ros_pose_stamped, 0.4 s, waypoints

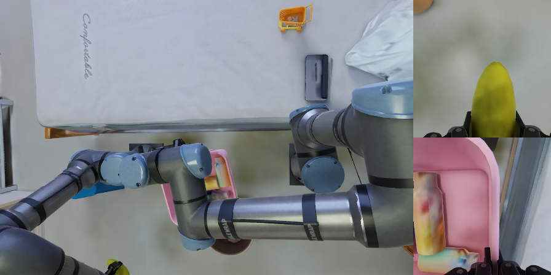R 49 61 738, -2 -10 -99, 98 20 -4, 7. L -496 497 527, 0 0 -100, -87 49 1, 46. Camera 151 -197 1535, -4 25 -97, -2 -97 -25
right_pose: {position: {x: 0.0490, y: 0.0614, z: 0.7382}, orientation: {x: 0.632, y: 0.773, z: -0.046, w: 0.025}}
right_gripper: {position: 0.0072}
left_pose: {position: {x: -0.4965, y: 0.4970, z: 0.5275}, orientation: {x: 0.504, y: -0.864, z: -0.003, w: 0.001}}
left_gripper: {position: 0.0465}

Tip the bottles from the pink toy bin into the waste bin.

right_pose: {position: {x: -0.0633, y: 0.1118, z: 0.6668}, orientation: {x: 0.556, y: 0.802, z: 0.047, w: 0.215}}
right_gripper: {position: 0.0000}
left_pose: {position: {x: -0.4964, y: 0.4970, z: 0.5275}, orientation: {x: 0.504, y: -0.864, z: -0.003, w: 0.001}}
left_gripper: {position: 0.0063}
